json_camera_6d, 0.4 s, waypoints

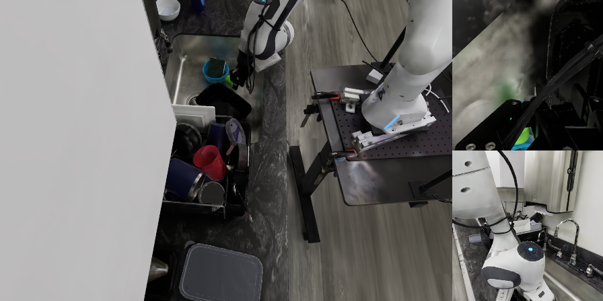R 51 -270 1233, -21 63 75, -68 46 -57, 35. Camera 926, 0 -46 -89
{"arm": {"position": [0.051, -0.270, 1.233], "rotation": [0.702, 0.629, -0.335, -0.681, 0.455, -0.574], "gripper": 0.035}}

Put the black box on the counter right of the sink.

{"arm": {"position": [0.038, -0.231, 1.279], "rotation": [0.703, 0.630, -0.331, -0.679, 0.455, -0.576], "gripper": 0.035}}
